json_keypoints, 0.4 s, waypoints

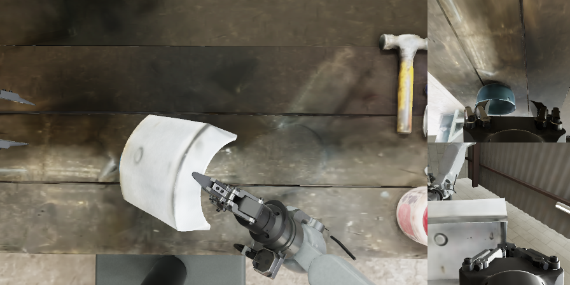R 390 -168 266, 48 62 63, -15 -65 75, 2. L 476 143 154, -13 -72 -69, 99 -17 0, 71. Camera 415 -213 804, 4 4 -100, 0 -100 -4
{"right": {"points": [333.0, -241.9, 190.6, 391.8, -160.8, 257.5, 388.6, -175.1, 274.1]}, "left": {"points": [490.9, 229.1, 236.6, 520.4, 135.2, 154.2, 430.8, 150.8, 154.6]}}

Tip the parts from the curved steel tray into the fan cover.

{"right": {"points": [336.6, -229.6, 187.6, 396.7, -149.5, 254.4, 393.7, -162.4, 269.5]}, "left": {"points": [491.2, 229.0, 236.7, 520.4, 135.2, 154.2, 431.2, 150.8, 154.6]}}
